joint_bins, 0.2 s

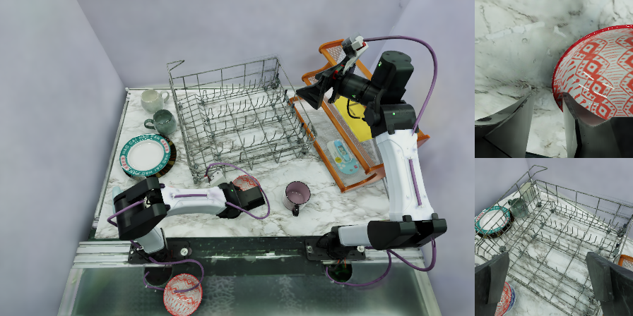R joints 3 78 96 -29 -43 -2, 361 -170 443, 68 73 -13, 72 -69 -9, 90. L joints -70 93 53 -42 -32 -106, 161 42 40, 54 7 -84, 52 -81 27, 35. Camera -166 43 956, 50 -1 -87, -2 -100 1

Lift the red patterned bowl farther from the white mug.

128 128 128 128 128 128 255 128 127 127 129 129 128 72
